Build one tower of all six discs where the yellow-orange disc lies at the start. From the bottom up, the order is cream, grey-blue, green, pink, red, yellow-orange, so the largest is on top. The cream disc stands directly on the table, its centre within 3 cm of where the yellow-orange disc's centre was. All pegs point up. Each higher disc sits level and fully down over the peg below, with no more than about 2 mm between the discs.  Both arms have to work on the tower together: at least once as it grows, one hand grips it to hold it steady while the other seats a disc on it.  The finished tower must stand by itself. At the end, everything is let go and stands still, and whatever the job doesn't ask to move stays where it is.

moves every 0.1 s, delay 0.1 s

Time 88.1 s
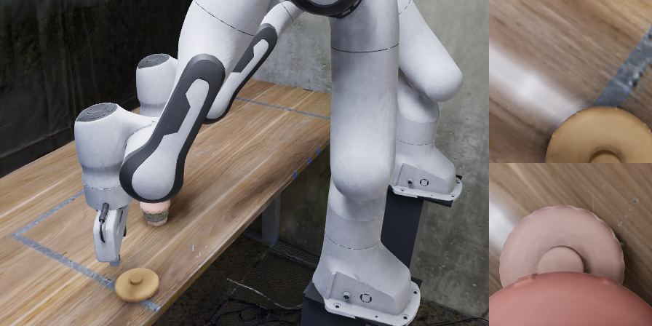C529 R447654509501600500473500596021e550553546 L433654438500600500493500600076e521526448

R502500499
hold
hold
hold
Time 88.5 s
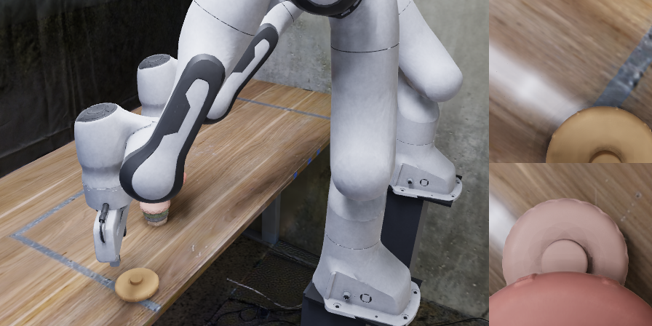C529 R448654508501600500473500596021e550553546 L433654438500600500493500600076e521526448

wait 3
R494505498 L501506502500500500495
R489509497 L502512504500500500495
R479517494 L504523508501500500491
R470525491 L506532511501500499491
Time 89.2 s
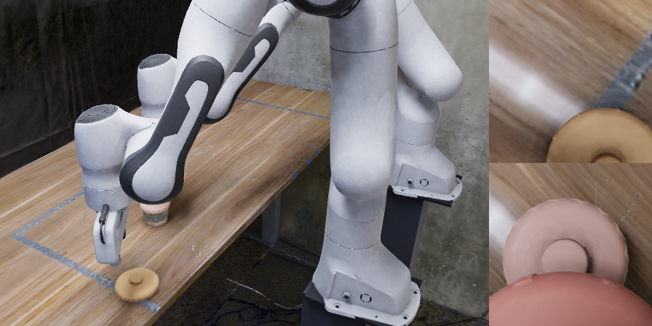C529 R448654508501600500473500596021e549554546 L433656439499600500492500600068e519527449

R467528490 L509539514500501499495
R467528490 L510542514500501499491
R474522492 L510542514500501500491
R480515495 L509540513500501500491
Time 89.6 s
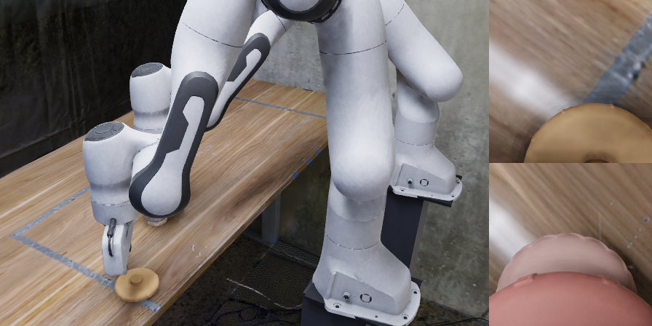C529 R442659507500600499473501596021e545559545 L435665442500600500492500600048e513530452

R486509497 L507529510500501500496
R489505498 L505523507500501500492
R491504499 L504518506501501500505
R492505499 L502511504
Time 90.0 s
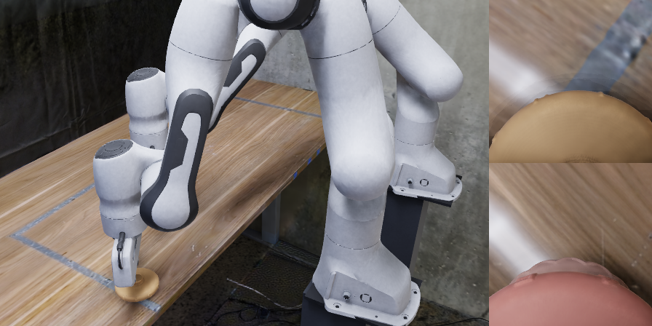C529 R440661506500600498473502596021e543563544 L437676445501600499492501600039e506534454

R492504499 L501506503
R493503499 L500502502
R495500500 L499500502
R497498500 L499501502
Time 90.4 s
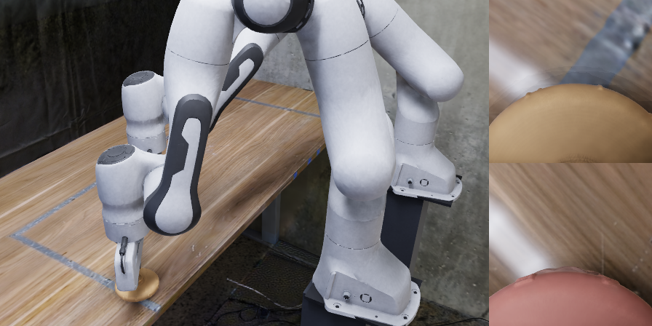C529 R439662505501600500473500596021e542565543 L437677445501600500492500600039e504535454

R499497501 L500503502
R500500501 L500505501
R502503501 L500507501
R502506501 L500508500
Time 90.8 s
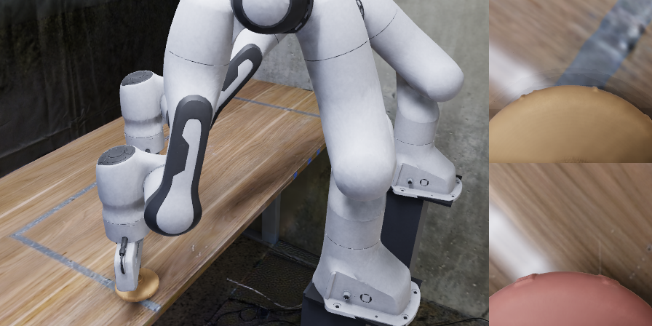C529 R438662506501600500473500596021e542565543 L437678445500600500492500600039e503535454

R502508500 L500509500
R502509500 L499509500
R502509500 L499508501
R501509500 L499508501
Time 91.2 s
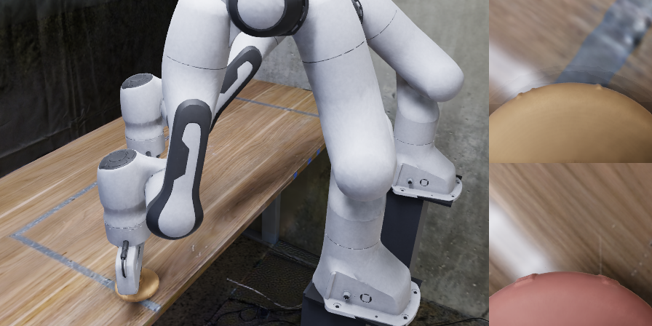C529 R438664506502600500473500596021e542566543 L437680445500600500492500600039e502537454

R500509499 L499508501
R500509499 L499506500
R499510499 L499504500
R499508500 L499502500
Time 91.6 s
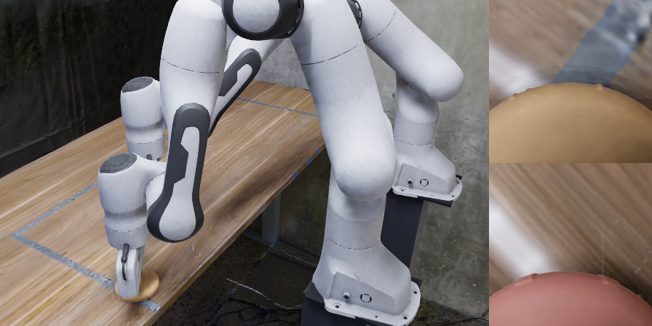C529 R439666506502600501473500596021e541567543 L437682445501600500492500600039e500538454

R499506500
R500505500
R500504500
R500504500
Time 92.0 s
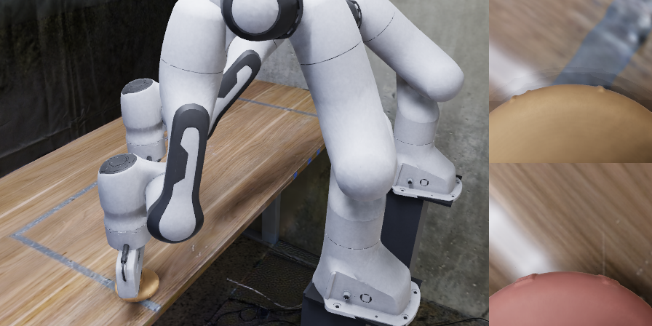C529 R439667506502600500473500596021e541567543 L437682445500600500492500600039e500538454

R500504500
R501503500
R502503500
R502502500
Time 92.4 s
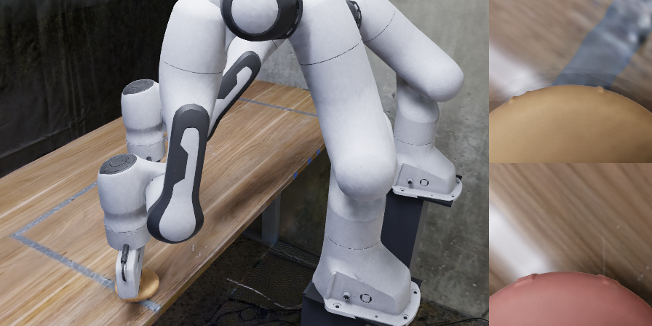C529 R438667506501600500473500596021e541568543 L437682445500600500492500600039e500538454

R502501500
R502501500
hold
hold
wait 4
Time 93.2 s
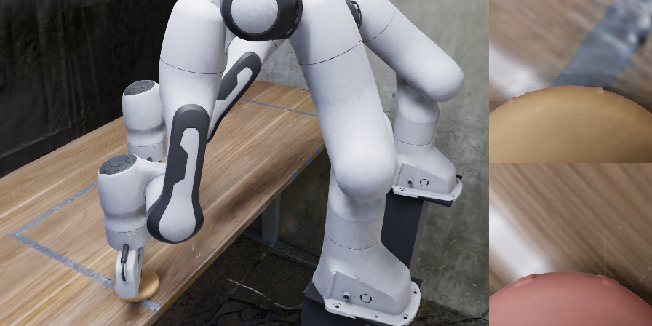C529 R438668506500600500473500596021e541568543 L437682445500600500492500600039e500538454

hold
R501499501500500500540 L500500500500500500495
R501498501500500500540 L500500500500500500495
R502498501500500500540 L500500500500500500491
R502500501501500499524 L501501500500500500491
